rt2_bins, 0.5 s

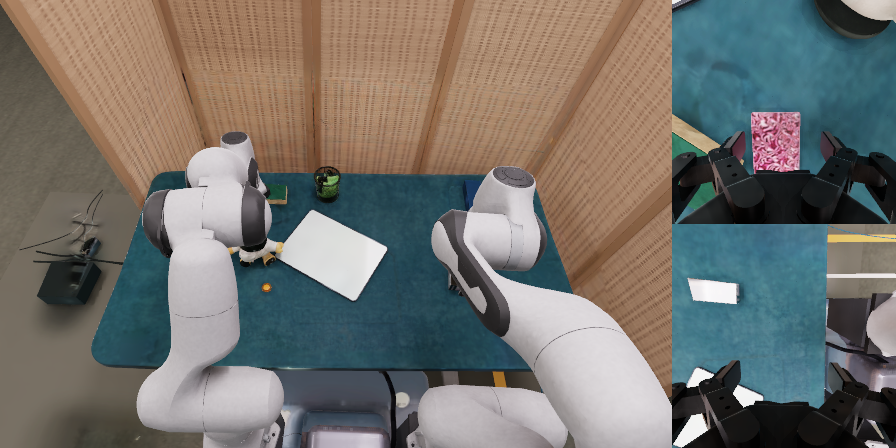R 316 -247 293, -7 1 -100, -100 -1 7, 85. L 645 349 39, -1 2 -100, -66 75 2, 74. Camera -148 37 1136, 57 2 -82, 7 -100 3

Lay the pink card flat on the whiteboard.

0 128 128 128 128 128 128 0 128 128 129 128 128 128 33
